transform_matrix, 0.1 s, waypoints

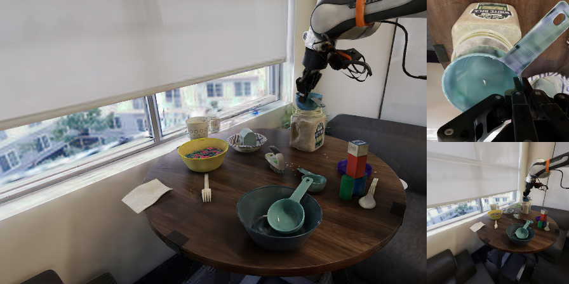R 721 -194 193, 29 -5 -96, -1 100 -5, 5. Camera 292 604 423, 69 -61 -39, -69 -72 -9
matrix: -0.958 -0.011 0.288 0.721 -0.026 0.999 -0.046 -0.194 -0.287 -0.052 -0.957 0.193; gripper: 0.005

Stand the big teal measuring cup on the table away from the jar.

matrix: -0.954 -0.008 0.299 0.720 -0.025 0.998 -0.053 -0.196 -0.298 -0.058 -0.953 0.225; gripper: 0.000
